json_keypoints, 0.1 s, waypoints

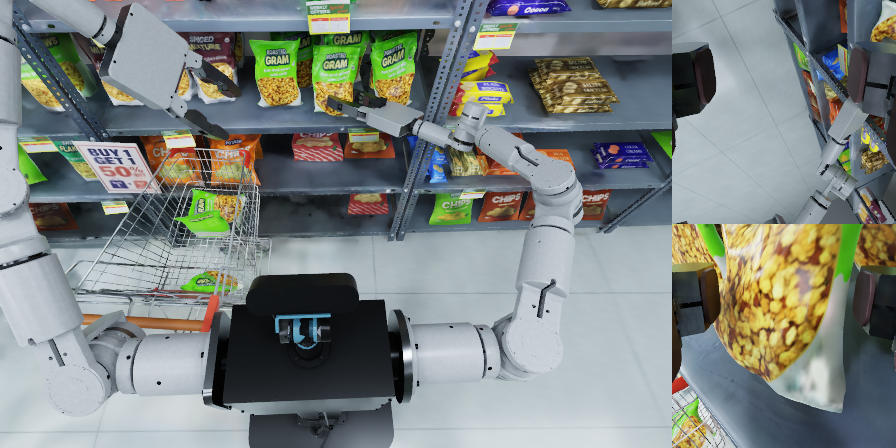R 872 -101 56, 63 76 -13, 68 -63 -36, 101. L 560 198 277, 19 -50 -85, 88 -29 37, 101. Camera -146 -30 928, 51 -3 -86, -4 -100 1
{"right": {"points": [796.0, -192.3, 71.8, 830.8, -62.7, 77.9, 913.4, -139.2, 33.8]}, "left": {"points": [536.4, 257.4, 378.3, 613.0, 180.0, 299.5, 506.1, 215.5, 254.2]}}

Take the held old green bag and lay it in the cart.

{"right": {"points": [797.4, -187.1, 70.7, 835.4, -60.2, 76.3, 911.9, -131.4, 33.9]}, "left": {"points": [535.6, 259.8, 376.8, 612.5, 182.7, 298.0, 505.7, 217.6, 252.7]}}
